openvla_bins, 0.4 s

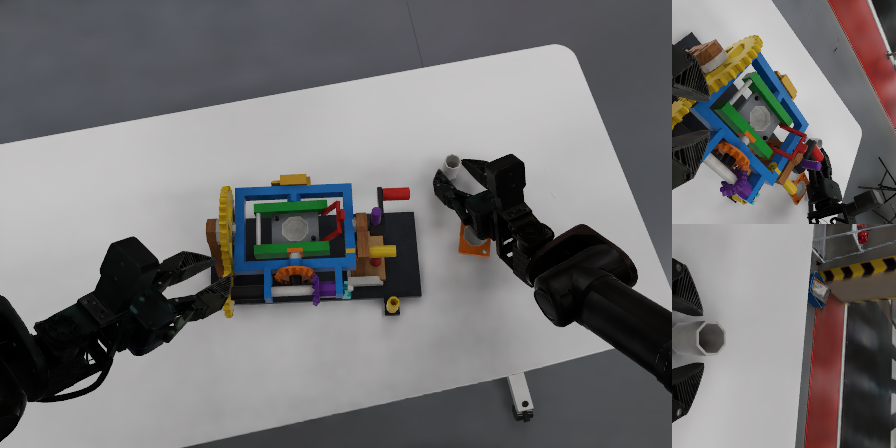R 202 -96 1192, -33 -55 77, 92 -36 14, 42. L -158 64 911, 53 -28 80, 72 64 -25, 27. Camera 1099, 0 -37 -93

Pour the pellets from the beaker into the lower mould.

127 124 118 128 128 128 41 128 128 128 128 128 128 75
